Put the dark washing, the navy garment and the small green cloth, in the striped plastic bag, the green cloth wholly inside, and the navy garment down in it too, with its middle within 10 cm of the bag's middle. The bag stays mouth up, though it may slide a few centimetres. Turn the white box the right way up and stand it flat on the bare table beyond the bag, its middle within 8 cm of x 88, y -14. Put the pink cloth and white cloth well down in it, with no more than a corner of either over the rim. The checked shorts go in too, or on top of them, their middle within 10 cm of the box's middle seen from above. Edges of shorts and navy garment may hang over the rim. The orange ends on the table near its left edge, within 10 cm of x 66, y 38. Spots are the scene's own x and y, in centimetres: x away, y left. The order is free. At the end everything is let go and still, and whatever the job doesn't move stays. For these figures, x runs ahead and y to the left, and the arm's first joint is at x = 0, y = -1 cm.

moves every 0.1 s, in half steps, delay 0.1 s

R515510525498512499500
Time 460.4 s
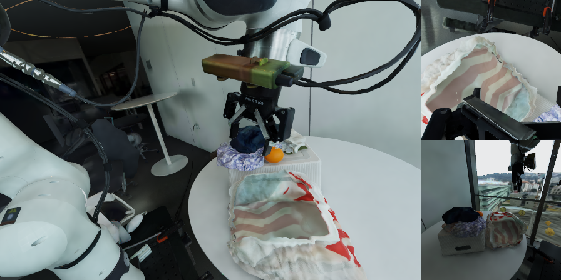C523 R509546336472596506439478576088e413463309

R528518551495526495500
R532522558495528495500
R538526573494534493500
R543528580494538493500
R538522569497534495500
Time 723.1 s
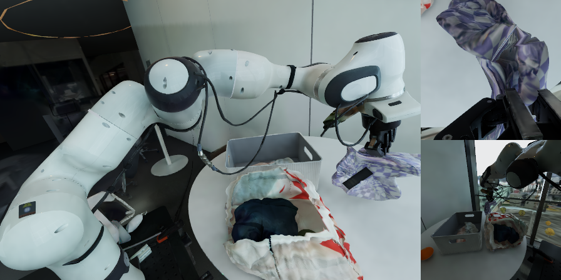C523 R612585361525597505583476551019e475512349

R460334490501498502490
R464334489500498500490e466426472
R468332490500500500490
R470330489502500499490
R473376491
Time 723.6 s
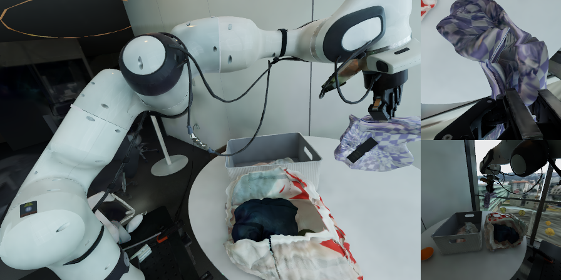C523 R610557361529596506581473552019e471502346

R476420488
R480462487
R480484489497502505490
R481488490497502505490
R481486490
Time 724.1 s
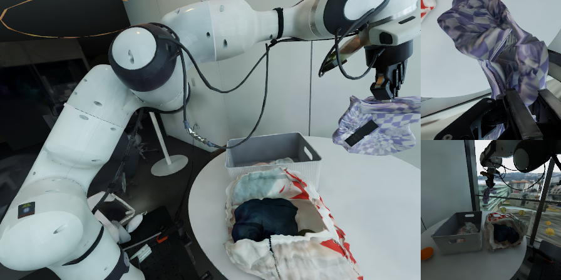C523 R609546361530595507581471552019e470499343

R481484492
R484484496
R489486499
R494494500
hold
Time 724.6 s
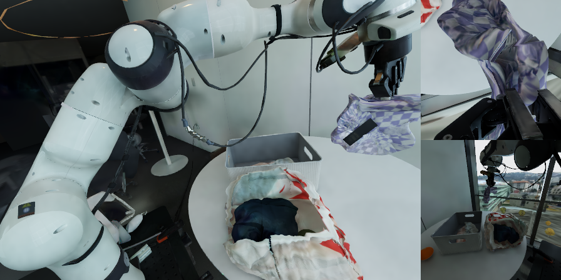C523 R607543360528596506581473551019e470498343

R499506498
R499508498
R499506498
hold
hold
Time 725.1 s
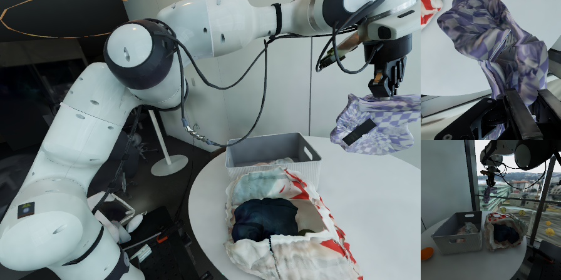C523 R607544360528596506582473551019e469498343

hold
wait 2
R484498527498492501490
R468498552497486503490
R453498574495482505490
R460498560497484505490
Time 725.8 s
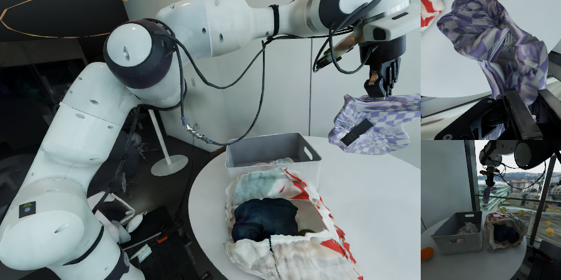C523 R605544363527596506580474553019e468497344

R453500560498482507490
R451500556496482509490
R442500563496478509490
R454498547496482507490
R451498552496482507490
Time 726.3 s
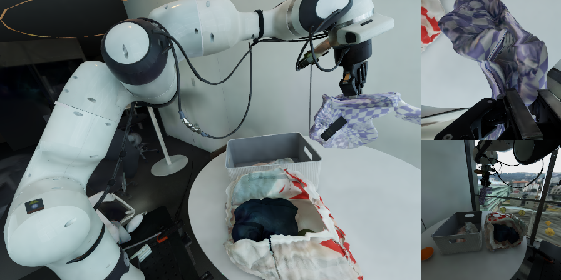C523 R597544377524597507575477562019e464495348

R448500555496482509490
R442500565496478509490
R455500549496482507490
R453498551496482507490
R452498554496482507490
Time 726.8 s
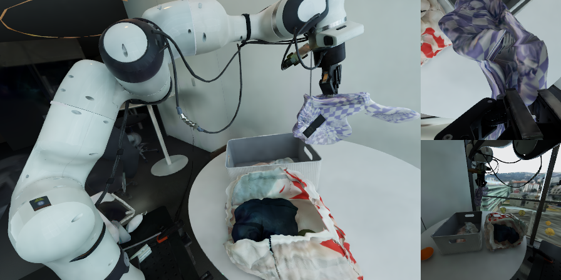C523 R589544390519598507569482570018e461494352

R446498562496480509490
R458498546496484507490
R457496548496482507490
R456496553494480508490
R451494564494478508490
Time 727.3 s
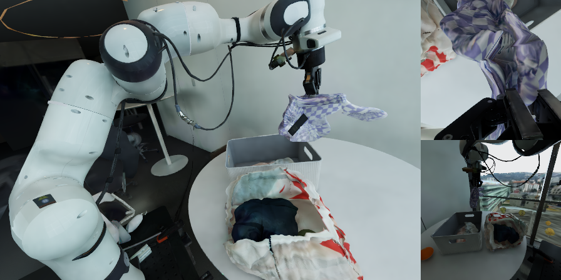C523 R581545400515599507563485576018e458493354

R465492548495484505490
R466492552493482504490
R465494555493482506490
R459496566491478506490
R474498550493484504490
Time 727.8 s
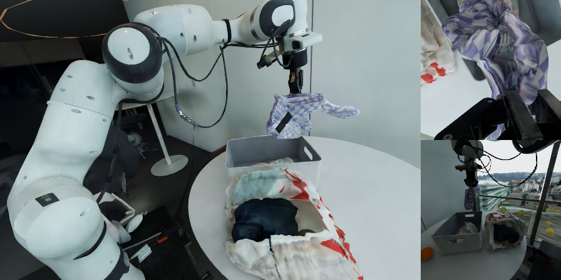C523 R571544412510599507555489583018e456494357

R475502554492482500490
R474506558494482500490
R466506569494480500490
R476506552495484497490
R475508554495482497490
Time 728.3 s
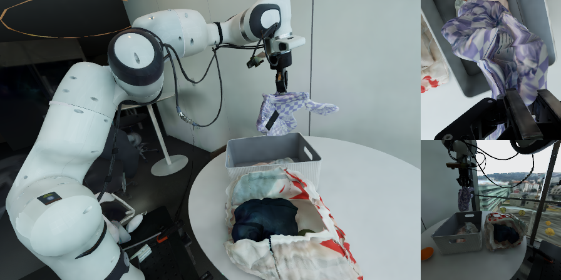C523 R563543424508599507547490588018e455495360

R472510559495480497490
R471512563497478497490
R470526568495476497490
R471538570495476497490
R485538553495480497490
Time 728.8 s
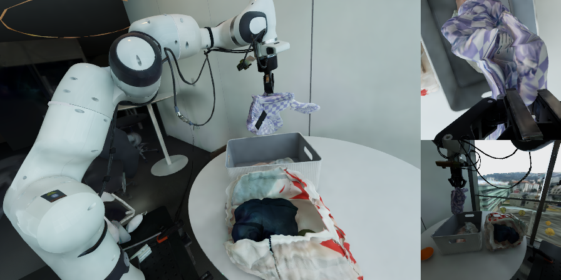C523 R553546437506600507535491593018e452496364

R495556543494486500490
R504572532494492500490
R510568524494496500490
R515580517494496502490
R518588512492498502490
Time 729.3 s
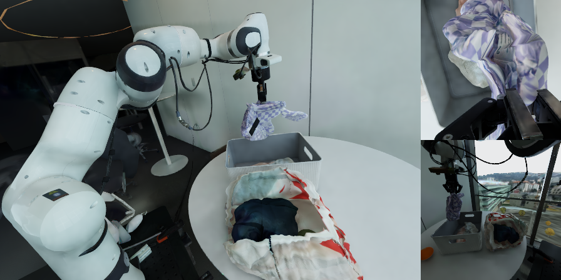C523 R549556443503600504530495595018e452500367

R519598508493498504490
R516602498
R516604490
R512592482499498502490e502502501
R500586467e490480494
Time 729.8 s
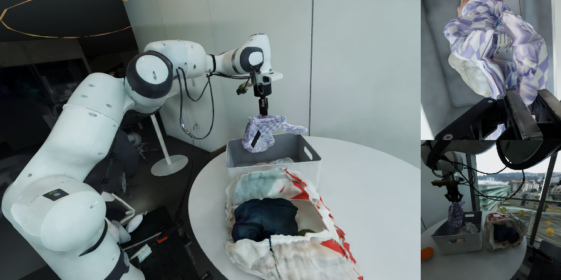C523 R550572442501600500530500595018e453504370

R495580456
R493564450
R487564441
R482564439
R482552447
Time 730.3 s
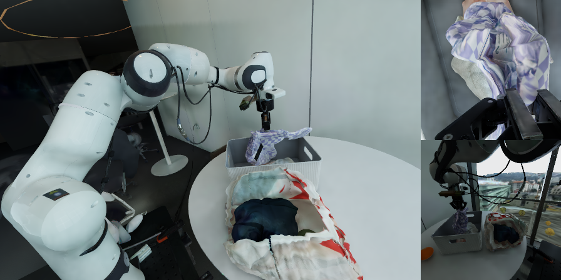C523 R549588436500600499530501596018e451501369

R482558447
R484562448
R491548457
R494550460
R495546466
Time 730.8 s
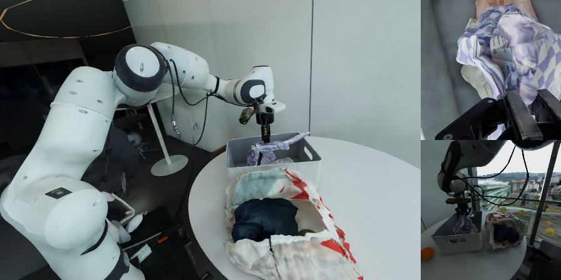C523 R546599429500600498529502596018e448498369

R498544469
R500532475
R503528481
R506522484506502498490
R506522484506502498490
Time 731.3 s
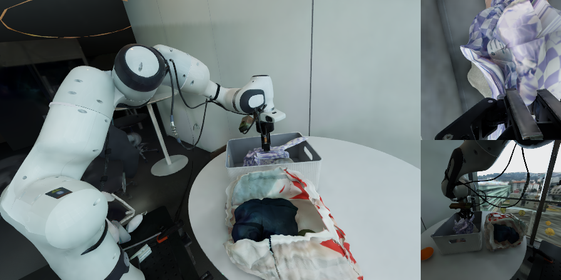C523 R544606425500600497528503596018e448498369

R505520486506502500490
R503520487506502500490
R503520489506502500490
R505520488506502500490
R505518488504502501490
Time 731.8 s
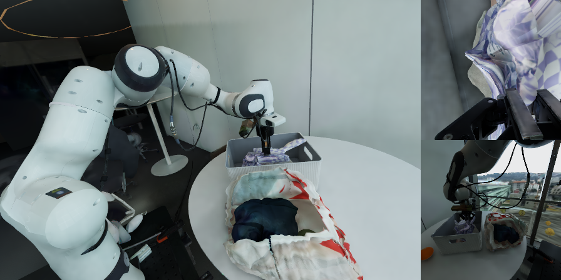C523 R544610423501600498528502596017e447498369

R506512490504502501531
R509508494506502500531
R509504496506502500531
R511502495506502500521
R513500495506504500512
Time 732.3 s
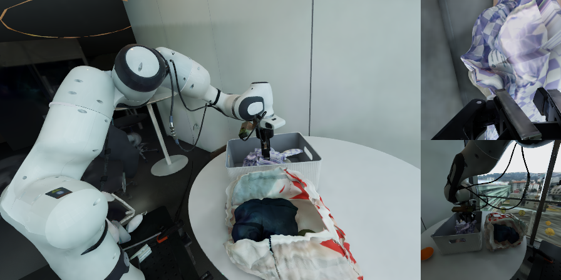C523 R543612423500600498528502596041e447498369

R514500496506504500500
R513500495
R513500493
R509500494
R505500497
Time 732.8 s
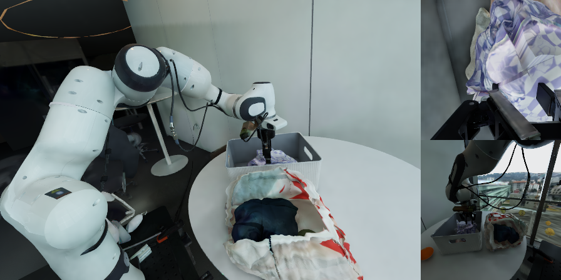C523 R544611423500600500530500596048e448498368

hold
hold
hold
hold
hold
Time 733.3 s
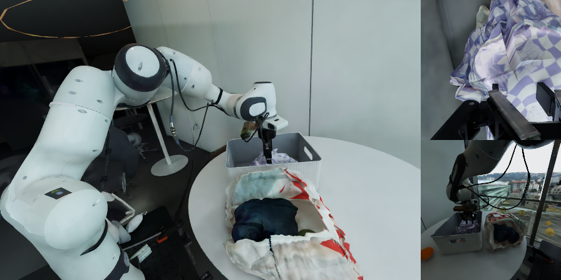C523 R545611422500600501530499595048e448497368

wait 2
R499456502498498501500
R499412502498496501500
R489378505498494501500
R479360506498492501500
R454376514496492501506
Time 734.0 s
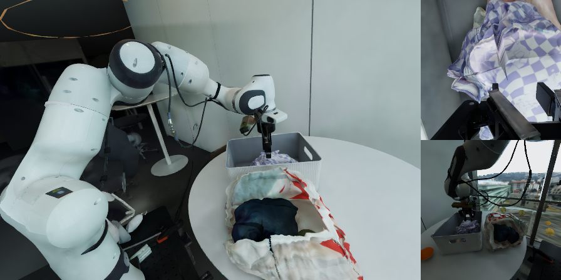C523 R545602424501600502528498596048e446495367

R435402521495492503506
R418440527494494502511
R409470530492496502506
R410488526492498502505
R409494524492500500507
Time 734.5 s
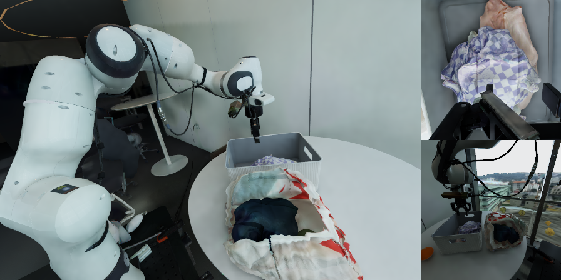C523 R534587432500600503522497598061e439487363

R413494525494500500507
R414492526496500499505
R441492513
R442492515497502497507
R439492518497502497507
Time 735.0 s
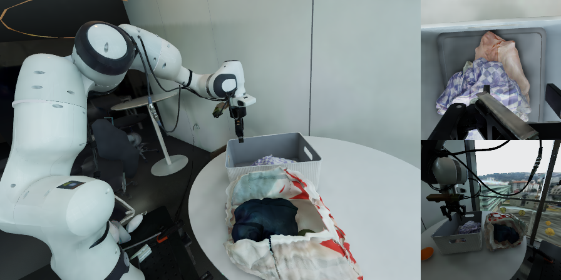C523 R518588440499600501519499598068e432484364

R428492527497502497506
R443492521
R440492524497500497507
R438492524497500497507
R429492529497500497505
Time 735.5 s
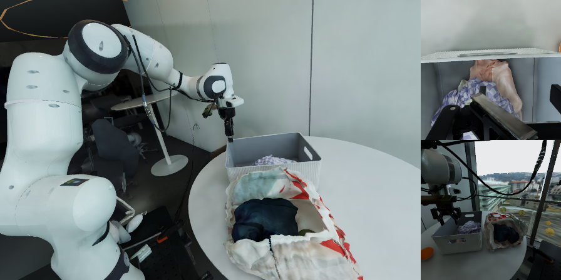C523 R506588447498600501517499599079e428483364

R445492520
R446502522499502496506
R444514525499500496506
R457516517499502496506
R470540510
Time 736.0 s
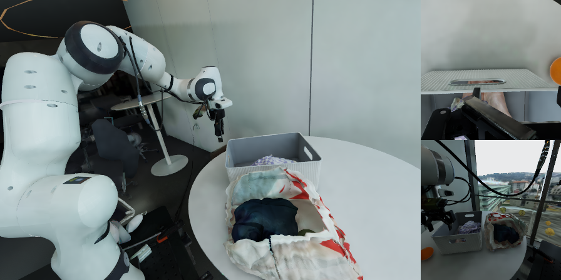C523 R494589453498600501515499599088e424482364

R488560503497504495500
R502570499497504495500
R510572499497504497500
R513566501
R515554502
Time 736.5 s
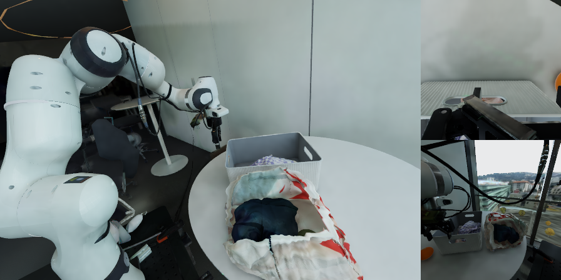C523 R490599454500600500514500599087e423484367

R515544502
R513534503
R512528505
R510524506
R510522506
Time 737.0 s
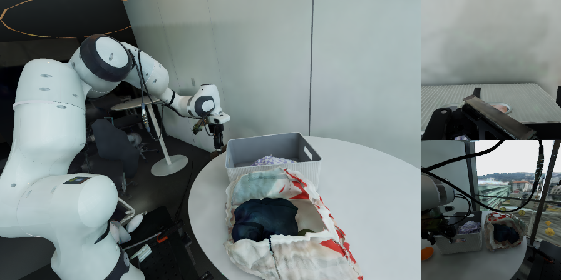C523 R492606454500600499516501599087e424487370

R509522504
R509522504
R509518504
R507512504
R507508504
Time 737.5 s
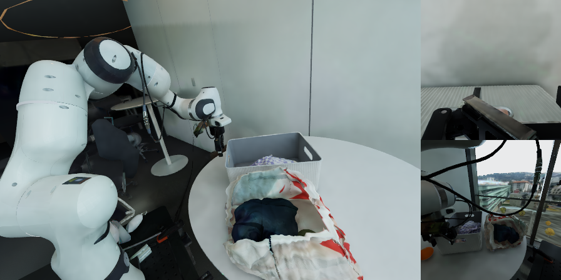C523 R492609454500600499516501599087e425489371

R506504507
R506504507
R505504505
R505502505
R505502505
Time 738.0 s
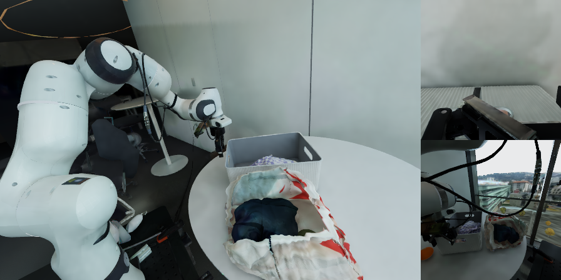C523 R492610454500600500516500599087e425489371

R503500505
R502500506
hold
hold
hold
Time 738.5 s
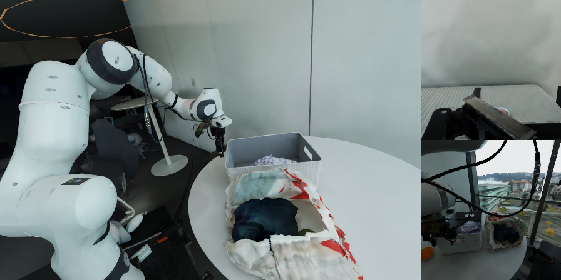C523 R493610454500600500516500599087e426489372

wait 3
R515498496
R530498494
R544498493
R552500493
R566502493498504501500
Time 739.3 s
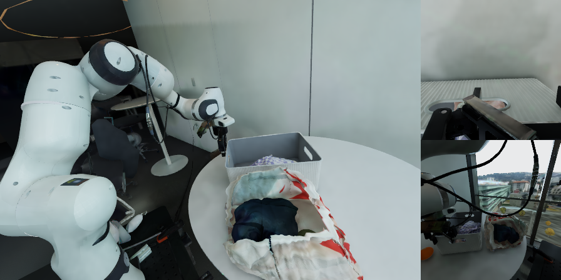C523 R497610454501600501516499599087e427490372

R581502495498510501500
R575502495498510501500
R587502494498512501500
R594502494496514501500
R580502496496512501500
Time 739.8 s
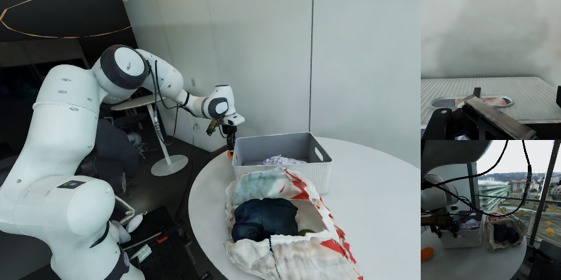C523 R509610453500600501522499598087e433495374

R587502494496514499500
R591502491498514499500
R579502492498512499500
R586500488496514499500
R592500487496516499500
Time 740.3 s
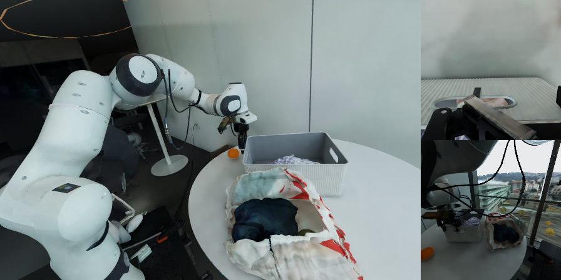C523 R523610452500600502529498596087e440501376

R579500488496514499500
R587500484496516499500
R592502482496516499500
R578500484495514497500
R586502482495516497500
